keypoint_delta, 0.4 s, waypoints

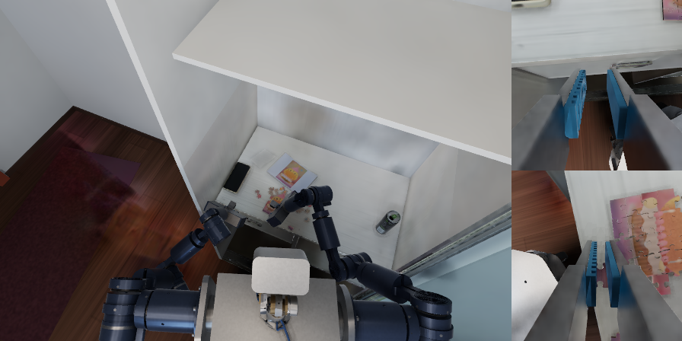R 64 1282 533, -38 91 15, 59 12 80, 7. L -104 1256 534, 23 88 42, 88 -1 -48, 17. Camera 1326, -1 86 51, 100 1 0

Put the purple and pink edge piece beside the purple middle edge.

R511503508496496509483492501 L500500500496500502504499498
